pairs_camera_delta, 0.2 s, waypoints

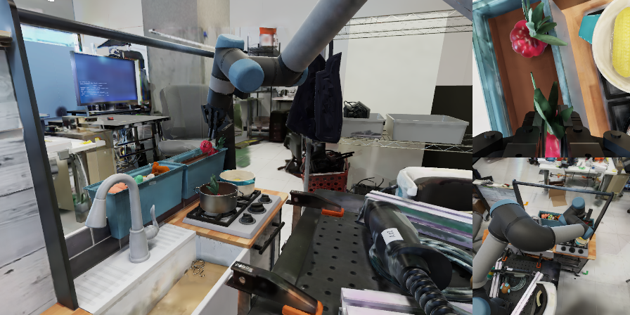R -76 -81 903, -21 80 57, 72 52 -46, 8. Camera 502, 0 -97 -25

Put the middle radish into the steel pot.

position x=+3 y=-4 z=-3 rotation rx=+0.3 ry=+0.0 rz=+0.2 grip=-8
